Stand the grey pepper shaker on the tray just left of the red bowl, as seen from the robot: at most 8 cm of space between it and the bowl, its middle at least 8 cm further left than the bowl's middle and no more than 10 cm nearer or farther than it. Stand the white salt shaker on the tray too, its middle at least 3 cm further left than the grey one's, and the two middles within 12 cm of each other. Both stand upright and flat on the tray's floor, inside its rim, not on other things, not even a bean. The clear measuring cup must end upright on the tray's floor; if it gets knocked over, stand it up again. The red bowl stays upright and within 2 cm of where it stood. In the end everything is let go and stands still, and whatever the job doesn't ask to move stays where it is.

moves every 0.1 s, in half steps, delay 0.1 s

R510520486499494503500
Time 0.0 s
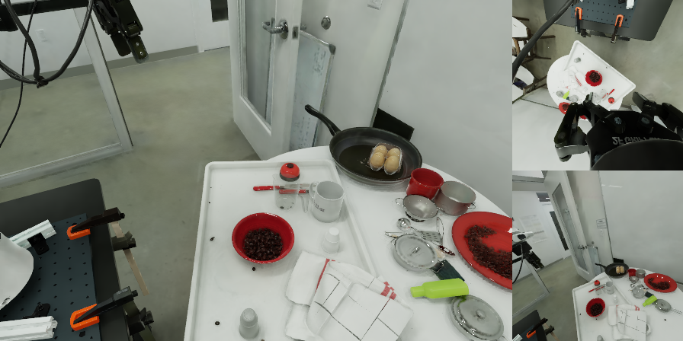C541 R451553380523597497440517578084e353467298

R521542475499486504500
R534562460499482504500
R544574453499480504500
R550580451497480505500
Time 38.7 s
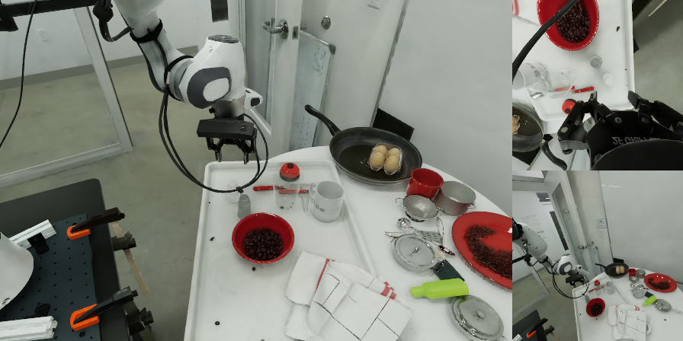C541 R485643422501600501401501514068e432492367

R494502494
hold
hold
hold
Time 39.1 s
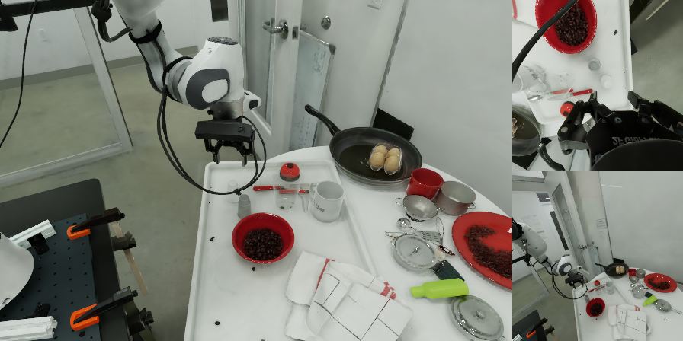C541 R484643421500600499401500514068e432491367

hold
hold
hold
hold
hold
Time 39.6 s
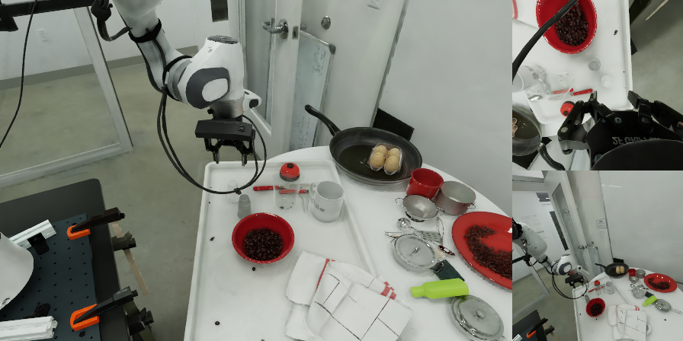C541 R484643421500600499401500514068e432491366

hold
hold
hold
hold
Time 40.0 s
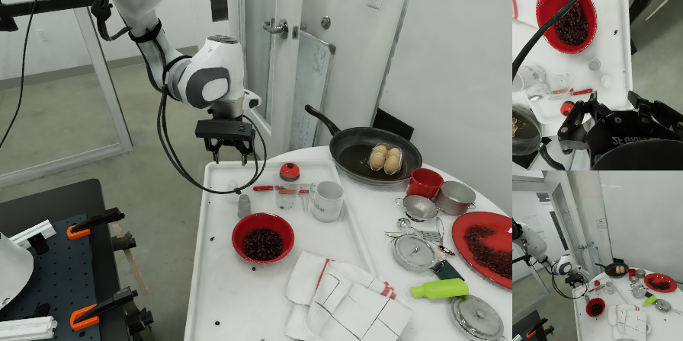C541 R484643421500600499401500514068e432491366

hold
hold
hold
hold
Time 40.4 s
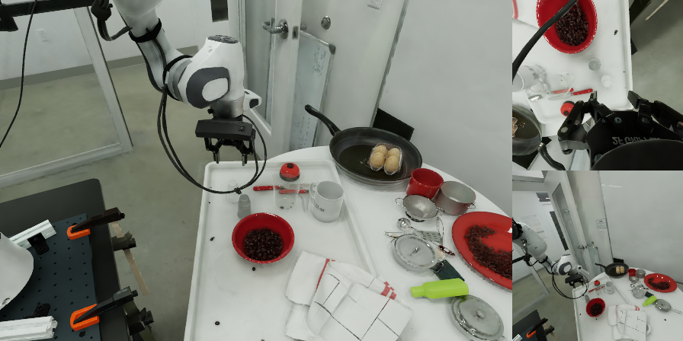C541 R484643421500600499401500514068e432491366

hold
hold
hold
hold
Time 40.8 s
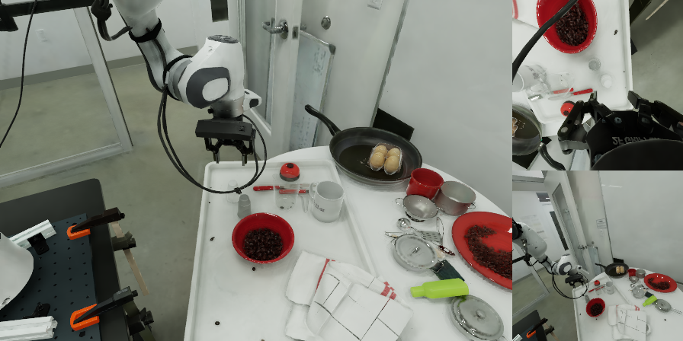C541 R484643421500600499401500514068e432491366

done
